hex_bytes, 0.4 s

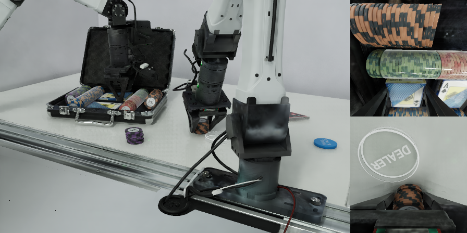R 67 304 818, -10 94 34, -96 0 -29, 42. L -153 277 1023, 4 100 1, -19 2 -98, 64. Camera 318, 0 32 95, 100 -1 0

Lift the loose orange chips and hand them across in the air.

8067FD7FE7FF7F87FEA178038017F9800800800599
